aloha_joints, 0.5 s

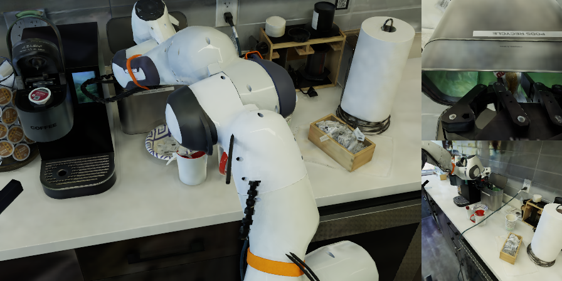R joints 22 37 -9 -82 -6 153 15, 829 201 195, 56 2 -83, -7 100 -2, 36. Camera -376 210 974, 74 -11 -66, -15 -99 0
[0.376, 0.646, -0.156, -1.436, -0.102, 2.665, 0.266, 0.41]

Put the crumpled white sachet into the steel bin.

[0.350, 0.653, -0.128, -1.436, -0.084, 2.682, 0.243, 0.00]
